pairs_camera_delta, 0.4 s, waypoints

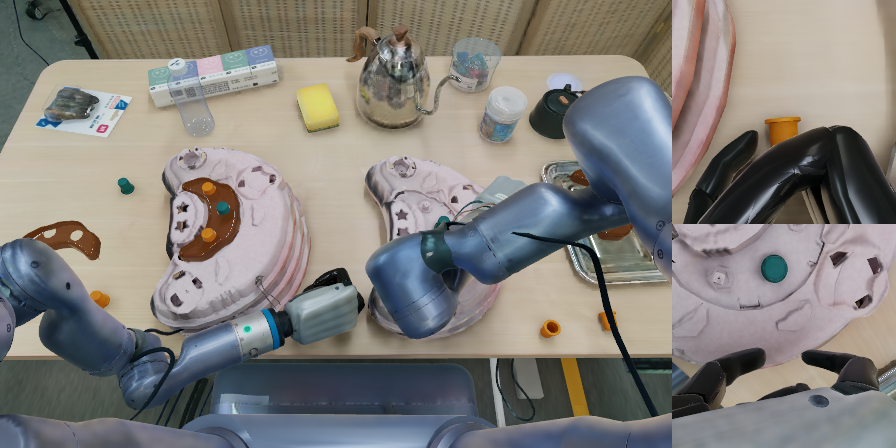R 231 9 677, 0 42 91, 58 -74 34, 29, tips 2 98 114, -10 122 141, -19 80 94, -33 81 77, -49 81 65. L -8 104 745, 3 -8 100, 100 3 -3, 37, tips 15 93 117, 36 123 139, 34 77 90, 45 78 69, 61 79 61. Camera 700, -1 -52 -86

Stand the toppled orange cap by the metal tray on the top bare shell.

R: position x=+104 y=+69 z=-14 rotation rx=+12.1 ry=+2.0 rz=+29.4 grip=+6 thumb thumb_x=+0 thumb_y=+0 thumb_z=-1 index index_x=+0 index_y=-1 index_z=+0 | L: position x=+0 y=+1 z=+0 rotation rx=-0.1 ry=+0.0 rz=-0.2 grip=+6 thumb thumb_x=+0 thumb_y=+0 thumb_z=+0 index index_x=+0 index_y=+0 index_z=+0 ring ring_x=+0 ring_y=+0 ring_z=+0
